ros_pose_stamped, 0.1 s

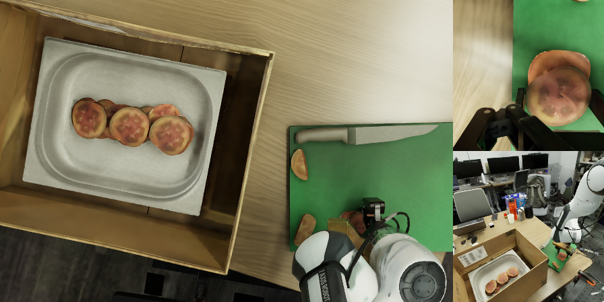R 405 -151 28, -2 9 -100, 98 20 0, 68. Camera 670 83 1256, -13 4 -99, 15 -99 -6
pose: {position: {x: 0.4053, y: -0.1505, z: 0.0282}, orientation: {x: -0.633, y: -0.773, z: -0.027, w: 0.037}}
gripper: {position: 0.0677}

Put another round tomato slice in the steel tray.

pose: {position: {x: 0.4042, y: -0.1499, z: 0.0516}, orientation: {x: -0.633, y: -0.773, z: -0.023, w: 0.039}}
gripper: {position: 0.0681}
